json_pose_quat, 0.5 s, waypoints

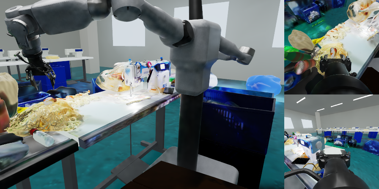R 302 -561 204, 83 49 -27, 50 -87 -2, 88. L 435 625 171, 34 -33 -88, -68 -73 0, 66. Camera -383 1030 362, 56 -78 -27, -81 -58 0
{"right": {"position": [0.302, -0.561, 0.204], "rotation": [0.165, -0.770, -0.200, -0.583], "gripper": 0.088}, "left": {"position": [0.435, 0.625, 0.171], "rotation": [0.091, 0.902, -0.357, 0.226], "gripper": 0.066}}

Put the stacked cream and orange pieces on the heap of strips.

{"done": true}
